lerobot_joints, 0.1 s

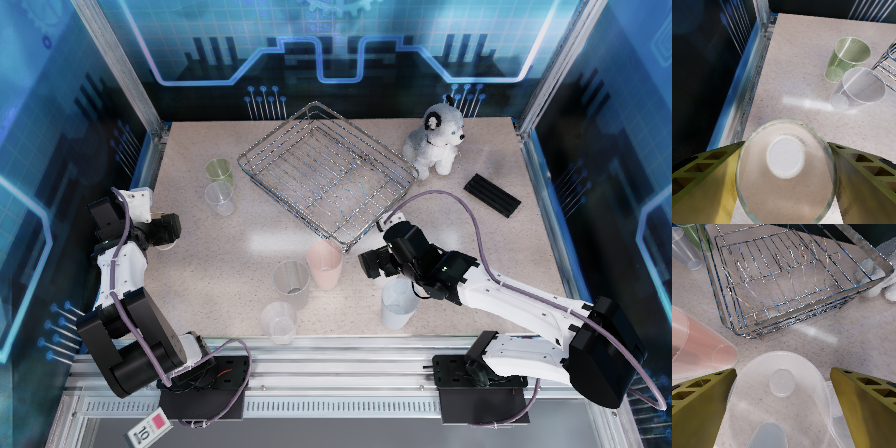R joints 47 66 38 -20 16 16, 248 -105 134, 64 29 -71, 42 -91 0, 92. L joints 31 72 42 -17 16 15, 315 440 132, 69 10 -72, 16 -99 1, 71. Camera -173 3 961, 51 1 -86, 0 -100 -1
{"right_j1.pos": 47.0, "right_j2.pos": 65.6, "right_j3.pos": 37.9, "right_j4.pos": -19.6, "right_j5.pos": 15.9, "right_j6.pos": 16.3, "right_grip.pos": 99, "left_j1.pos": 30.5, "left_j2.pos": 72.2, "left_j3.pos": 41.8, "left_j4.pos": -16.8, "left_j5.pos": 15.6, "left_j6.pos": 14.5, "left_grip.pos": 76}

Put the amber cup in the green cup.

{"right_j1.pos": 46.6, "right_j2.pos": 63.2, "right_j3.pos": 44.5, "right_j4.pos": -29.0, "right_j5.pos": 13.3, "right_j6.pos": 15.0, "right_grip.pos": 100, "left_j1.pos": 27.0, "left_j2.pos": 77.7, "left_j3.pos": 51.7, "left_j4.pos": -23.5, "left_j5.pos": 20.6, "left_j6.pos": 19.5, "left_grip.pos": 64}
